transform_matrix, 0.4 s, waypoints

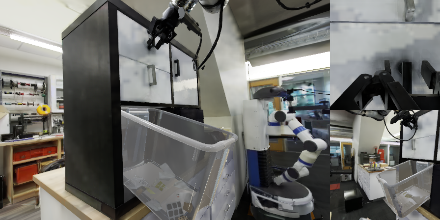R 769 22 651, 81 -3 -59, 4 100 0, 48. Camera 376 521 337, 57 -82 4, -82 -57 -5
matrix: -0.588 0.037 0.808 0.769 0.022 0.999 -0.030 0.022 -0.809 0.000 -0.588 0.651; gripper: 0.048

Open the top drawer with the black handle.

matrix: -0.579 0.025 0.815 0.772 0.019 1.000 -0.017 0.021 -0.815 0.006 -0.579 0.678; gripper: 0.044
